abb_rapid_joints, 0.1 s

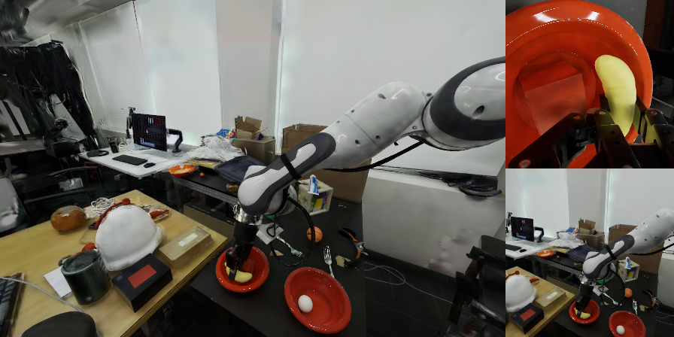R joints 6 78 18 -64 11 138 -20, 658 303 54, -14 41 -90, -31 85 43, 26. Camera 322 527 563, 70 -61 -36, -66 -76 1
MoveAbsJ [5.6,78.4,18.4,-63.6,10.9,137.6,-19.5], vmax, fine, tool0;
g_MoveTo 26.0;

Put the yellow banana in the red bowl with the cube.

MoveAbsJ [5.3,78.1,18.6,-64.1,10.9,137.5,-19.6], vmax, fine, tool0;
g_MoveTo 0.3;
